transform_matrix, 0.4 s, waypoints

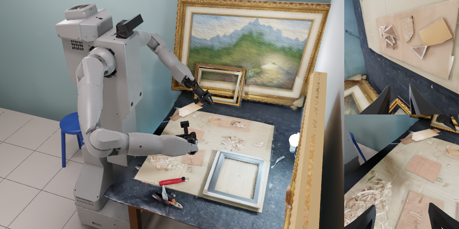R 481 -133 207, -44 78 -44, 86 51 5, 62. L 505 402 111, 79 -7 -62, -61 5 -79, 23. Camera 894 -1448 1301, -28 77 -56, 94 34 0
right matrix: -0.267 0.857 -0.441 0.481 0.351 0.513 0.784 -0.133 0.898 0.054 -0.437 0.207; gripper: 0.062
left matrix: -0.083 -0.614 0.785 0.505 -0.997 0.047 -0.069 0.402 0.005 -0.788 -0.615 0.111; gripper: 0.023

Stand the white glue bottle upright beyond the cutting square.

right matrix: -0.112 0.953 -0.281 0.463 0.351 0.302 0.886 -0.303 0.930 0.001 -0.368 0.167; gripper: 0.063
left matrix: -0.085 -0.616 0.783 0.502 -0.996 0.048 -0.071 0.401 0.006 -0.786 -0.618 0.112; gripper: 0.024
